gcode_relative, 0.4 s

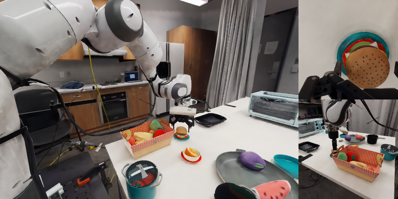R 690 93 46, -1 0 -100, -54 84 0, 86. Camera 120 -323 440, 60 76 -26, 78 -63 -3

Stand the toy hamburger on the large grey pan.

G91 G1 X1.6 Y0.0 Z-0.7 A0.0 B-0.1 C0.0 S86.1
